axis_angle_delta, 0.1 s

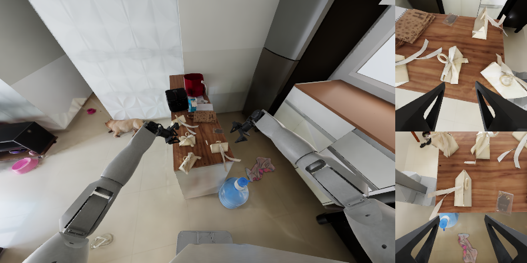R 682 -199 136, -10 57 -82, 99 17 0, 89. L 676 204 129, 23 -62 -75, -94 -33 -2, 62. Base. Camera 158 58 787, 66 0 -75, 0 -100 0

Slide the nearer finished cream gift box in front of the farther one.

right gripper: 9.0
left position: -2.0 -0.7 -1.0; rotation: -0.33 0.40 0.85 2.2; gripper: 6.3
base: 0.0 0.0 0.0
